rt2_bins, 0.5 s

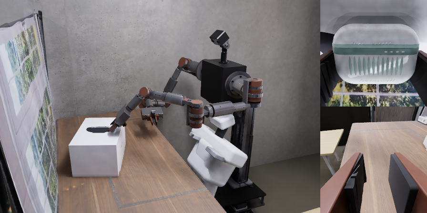R 466 16 161, 15 95 -28, 99 -16 0, 20. L 774 160 238, 63 -22 -74, 32 95 0, 61. Camera 1037 1672 915, -33 -88 -34, -94 35 0

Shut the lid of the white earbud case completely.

0 128 128 128 128 128 128 183 129 127 123 129 129 126 41
